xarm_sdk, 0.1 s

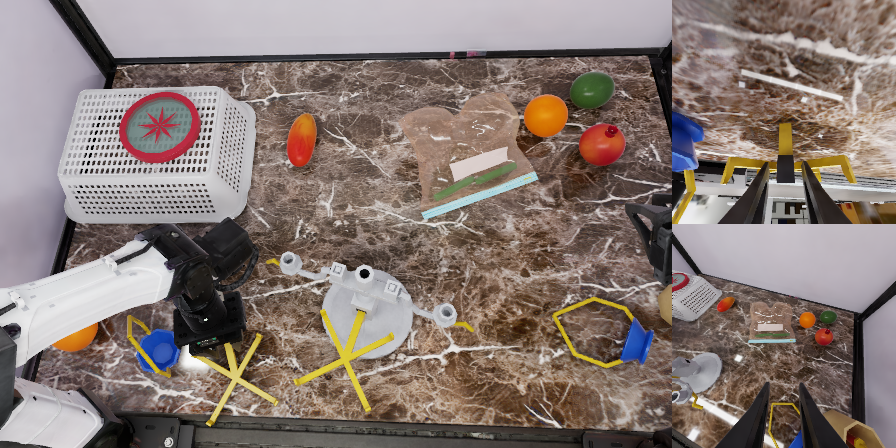R 266 -308 294, 76 27 -59, 34 -94 0, 30. L 141 234 38, -31 -9 -95, 32 -95 -1, 33. Camera -6 -5 850, 41 8 -91, 4 -100 -7
right.set_servo_cartesian([266.0, -308.4, 294.5, -179.8, -54.1, 19.6])
right.set_gripper_position(265)
left.set_servo_cartesian([141.1, 233.7, 37.8, -179.3, 18.9, 18.6])
left.set_gripper_position(294)

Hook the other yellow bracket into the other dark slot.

right.set_servo_cartesian([265.9, -308.4, 294.3, -179.8, -54.0, 19.6])
left.set_servo_cartesian([140.1, 231.5, 26.8, -179.6, 19.0, 19.3])
left.set_gripper_position(306)
